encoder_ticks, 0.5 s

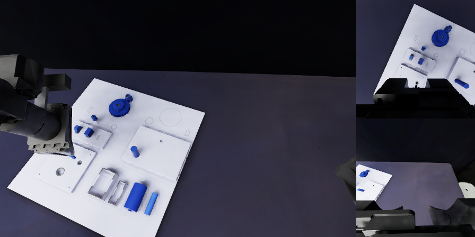R joints 1 72 72 -43 0 0, 332 -245 233, 74 2 -68, 2 -100 0, 73. L joints 5 115 92 -49 0 -1, 410 289 70, 30 3 -95, 11 -99 0, 9. Camera 225 9 538, 53 5 -85, 5 -100 -3
2060,2867,2868,1562,2047,2044,73,2109,3359,3092,1489,2047,2042,9

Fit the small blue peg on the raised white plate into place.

2060,2867,2868,1562,2047,2044,73,2104,3384,3091,1483,2048,2049,0
